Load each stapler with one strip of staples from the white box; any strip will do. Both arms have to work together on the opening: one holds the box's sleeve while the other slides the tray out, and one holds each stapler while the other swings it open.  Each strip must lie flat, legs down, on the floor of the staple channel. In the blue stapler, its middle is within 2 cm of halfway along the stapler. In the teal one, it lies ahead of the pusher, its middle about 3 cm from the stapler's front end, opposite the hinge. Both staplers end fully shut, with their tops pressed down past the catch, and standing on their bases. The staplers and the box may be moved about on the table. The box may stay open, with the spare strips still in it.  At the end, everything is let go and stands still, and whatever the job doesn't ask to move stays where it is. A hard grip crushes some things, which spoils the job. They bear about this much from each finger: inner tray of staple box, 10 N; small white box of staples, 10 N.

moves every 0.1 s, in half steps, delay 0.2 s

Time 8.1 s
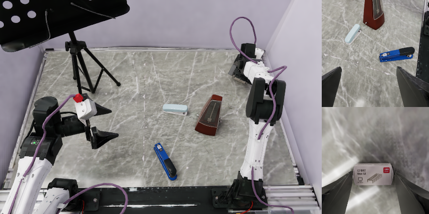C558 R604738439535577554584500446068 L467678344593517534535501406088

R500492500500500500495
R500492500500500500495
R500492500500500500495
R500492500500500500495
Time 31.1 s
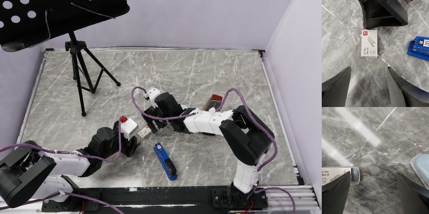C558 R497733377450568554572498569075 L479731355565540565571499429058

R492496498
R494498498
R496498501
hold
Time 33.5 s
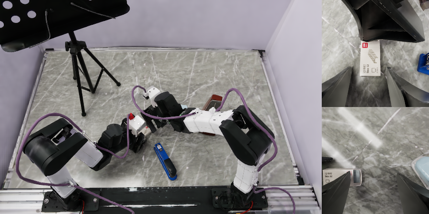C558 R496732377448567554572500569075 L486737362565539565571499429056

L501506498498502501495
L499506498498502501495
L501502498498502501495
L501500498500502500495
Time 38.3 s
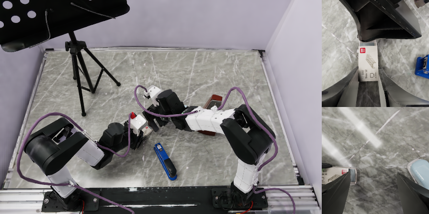C558 R497732378446567551568499574075 L487737363567539563569499428030

R504534495496498493500 L500504500
R503528497495498494500 L500504500
R503522497 L500504500
R502518499 L500504500
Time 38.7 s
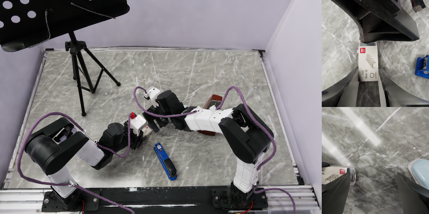C558 R498734378447568550567498574075 L487737363567539563569499428030

R503518497 L500504500
R501518496 L499504498
R502516499 L499504498
R501512498 L499504498
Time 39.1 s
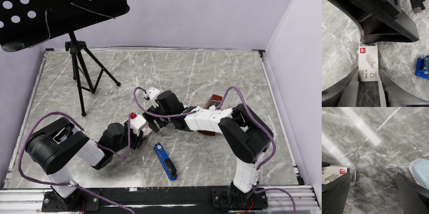C558 R498734378447568550567498575075 L487737363567538564569499428030

R500504500 L498504499
L498504499
L498504499
L499504498
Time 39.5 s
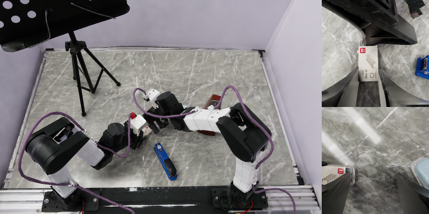C558 R498737377447570549566498575075 L487737363567538564569499428030

L501504498
R503500503500502500495 L501504498
R507500506500504500495 L498504499
R512500510500506500495 L498504499
R515500513498506499495
R517500513498508501495 L501504498
R517500513498508501495 L499504498
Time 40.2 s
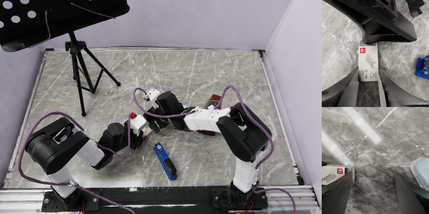C558 R498737378447570549567498575070 L487737363567538564569499428030

R516500511498508501495
R516500511498508499495
R516500511498508499495
R516500511498508501495
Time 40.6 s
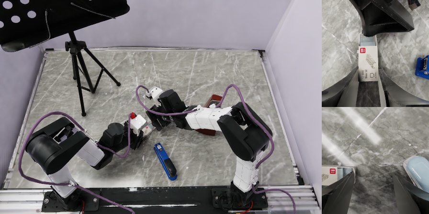C558 R500737379448570550568499573064 L487737363567538564569499428030

R512500510498506501495
R508500507498506501495
R505500504498504501495
R505500504498504499495
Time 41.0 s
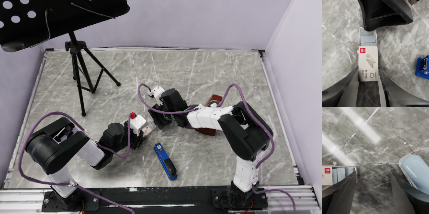C558 R502737381449570550569499572056 L487737363567538564569499428030

R505498504500504500495
R505498504500506500495
R505498504500506500495
R505500504500506500495
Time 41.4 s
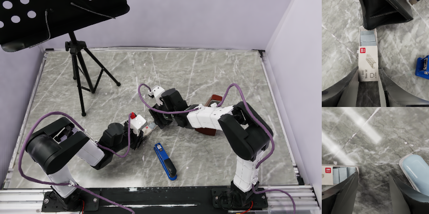C558 R502737380448570549569500572050 L487737363567538564569499428030

R505498506501504498495
R505498506501504498495
R505498506
R505498506
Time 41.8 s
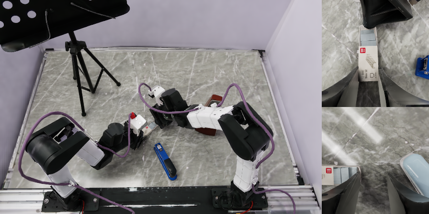C558 R502737380449570549570501571043 L487737363567538564569499428030

R503496505
R496496501
R490494499
R490494499
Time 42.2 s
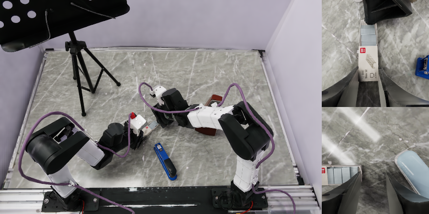C558 R504738381452571551572500569041 L487737363567538564569499428030

R490494499
R484494491
R479496486
R483496487
R484496489
R488496492
R491496495
R490480497505500506500 L500502500499500502520
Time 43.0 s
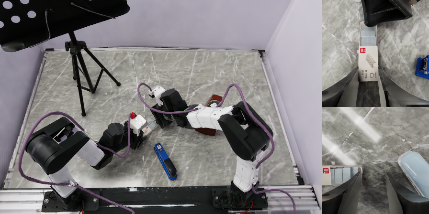C558 R503737380451571550572500570041 L487737363567538564569499428030

R488464499508500507500 L500502500499500502520
R487450502510498509500 L501498502500500500516
R486436504513500512500
R490408507513500512515 L497486495
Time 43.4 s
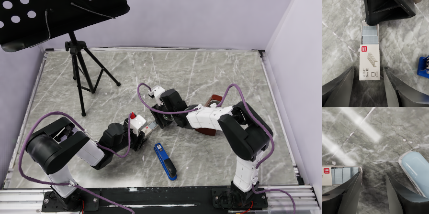C558 R503737380451571550572500570041 L487738363566539564570500429048

R495388509511500512515 L493474490
R498388508508498509511 L491468487
R504388507505498506500 L490456485
R514398502 L495444490506502493500
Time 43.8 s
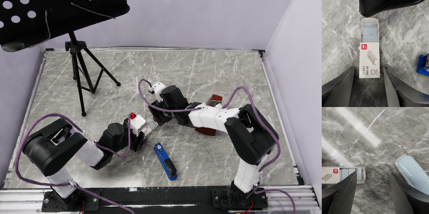C558 R501728382448567553572499570055 L485738362565542563570499429049

R520416497 L499438496509502492500
R529414502 L501432498505496489500
R532412505 L501434496499490489500
R529416506 L501438498495486488500
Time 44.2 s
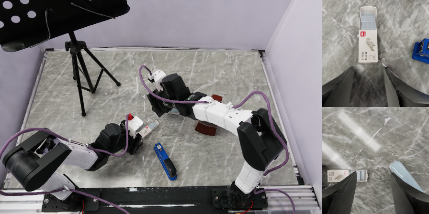C558 R501713384447565555572500569056 L482736358563547561570499429049

R541454518 L504434495491478489500
R550498527501494498500 L510428493487474488500
R546518522499494498500 L516428501491478487500
R538546519499494498500 L518426501491474487500
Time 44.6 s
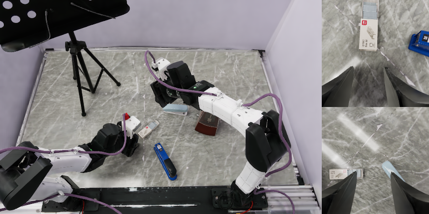C558 R503703387448565556573500568056 L479734354560553561574494432049

R525572514499490498500 L516432496487472488500
R519588512498490499500 L521434493489472488500
R512574508498490499500 L528424489485468485500
R508544507500494500500 L531422486481462486500
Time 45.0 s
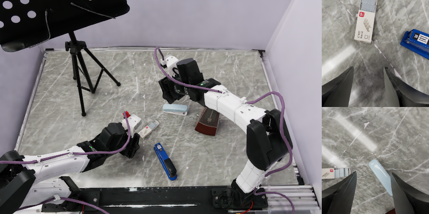C558 R511707392449565556574499568056 L479730349552562559581488442049

R499516502503494503500 L539422480477458485500
R496508499503492503500 L542424479475456486500
R497510497501494502500 L540434476470454487500
R500512494502494501500 L541446474467452491500
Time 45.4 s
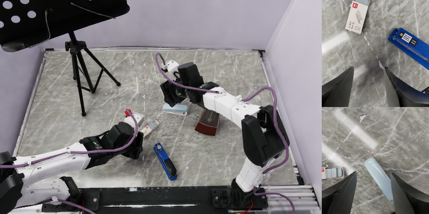C558 R513713394449566555573499568056 L482724343544570556587481455049

R502512494 L545450473467452491500
R504512495 L551452473470454489500
L555454474470454489500
R499496502 L559456475470454489500
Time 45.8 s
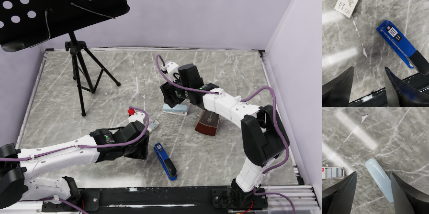C558 R512714393448566554571499570056 L487720336532582548594477477049

L566460480468454487500
L571462479467454486500
L576470480465456486500
L581474480465458486500
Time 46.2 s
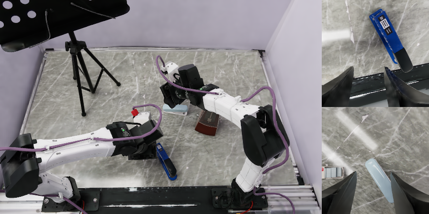C558 R512714393447565554571499570056 L492718331521590538597478500049

L567476486475470485500
L563480491477472485500
L559480498480476484500
L565480504480476482500
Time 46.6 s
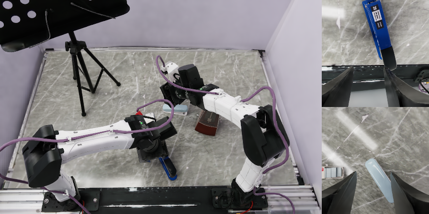C558 R512714393447565554571499570056 L499719328513596525596481522049

L558480508487482482500
L550480508489484482500
L547478516492486483500
L548480520492484483500
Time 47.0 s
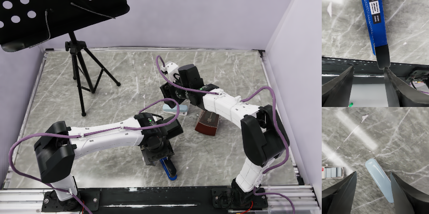C558 R512714393447565554571499570056 L503720326511598517594484532049

L547482524492484483500
L545484523492484483500
L545482525492486483500
L543478523496488484500
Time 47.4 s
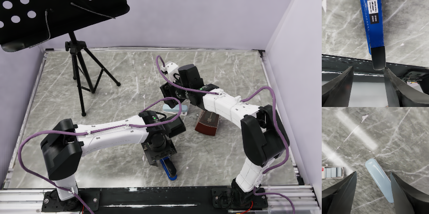C558 R512714393447565554571499570056 L506722326509599512591487538049

L539476522499492483500
L534474518503494484500
L532472518503496482500
L532472520505496483500
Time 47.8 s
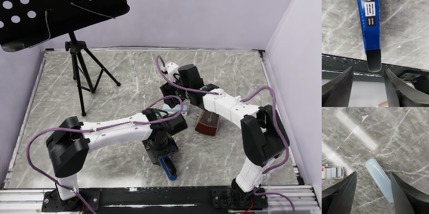C558 R512714393447565554571499570056 L508723327509599507589489543049

L532472520505496483500
L528474518504498485500
L523480513505498489500
L516486509505500491500
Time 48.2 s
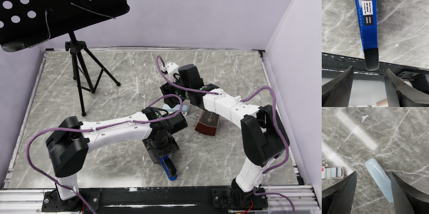C558 R512714393447565554571499570056 L509722328511599507589487545049

L511492505504500495500
L506496502
L502496501
L502496501
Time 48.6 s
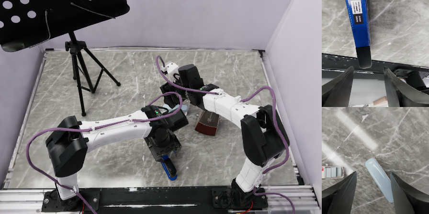C558 R512714393447565554571499570056 L511720329515599508588483545049

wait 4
L499520496496502505500
L499538496495502511500
L498552493492502514500
L497552495492502514500
L493554494491502516495
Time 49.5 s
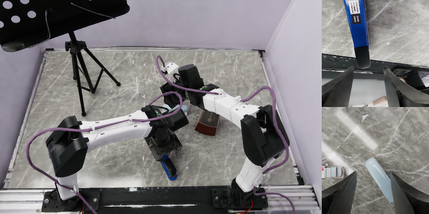C558 R512714393447565554571499570056 L511721329515599508588483545049

L493546494494502515495
L494544492494502513500
L492544493494502513500
L490542493492500512500
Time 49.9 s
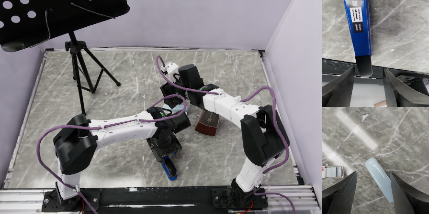C558 R512714393447565554571499570056 L511726329510599506588489546045

L490542493492500512500
L488544490492502514500
L488542490494502515500
L490536493494502513500
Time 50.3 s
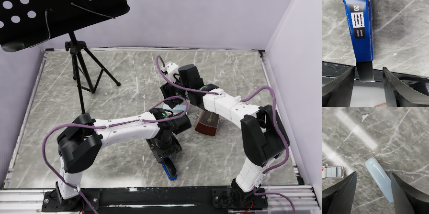C558 R512714393447565554571499570056 L511729329507600504589492546045

L492528493495502509500
L491522495496500507500
L492520493496502507500
L492520493496502507495
